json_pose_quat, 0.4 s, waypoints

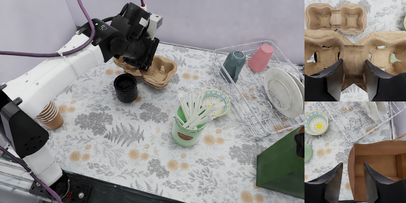R 228 -336 293, 84 -4 -54, -4 -100 0, 35. L 412 112 235, 63 -22 -75, -29 -96 3, 34. Camera -31 -23 750, 51 13 -85, 24 -97 0
{"right": {"position": [0.228, -0.336, 0.293], "rotation": [0.011, 0.878, -0.017, 0.478], "gripper": 0.035}, "left": {"position": [0.412, 0.112, 0.235], "rotation": [0.067, 0.925, -0.132, 0.350], "gripper": 0.034}}

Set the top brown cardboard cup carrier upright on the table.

{"right": {"position": [0.230, -0.335, 0.326], "rotation": [0.007, 0.882, -0.014, 0.472], "gripper": 0.036}, "left": {"position": [0.341, 0.100, 0.281], "rotation": [0.059, 0.933, -0.110, 0.339], "gripper": 0.028}}
